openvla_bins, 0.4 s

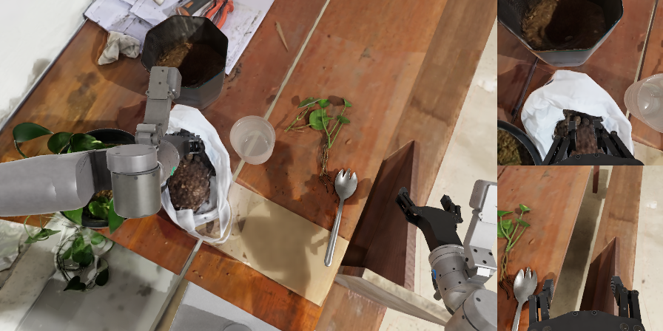R 329 59 655, 13 -57 81, 98 19 -2, 72. L -124 -55 673, 7 -29 95, 100 7 -6, 23. Camera 769, 0 -30 -95

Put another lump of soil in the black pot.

128 128 128 128 128 128 255 128 143 149 132 126 109 79
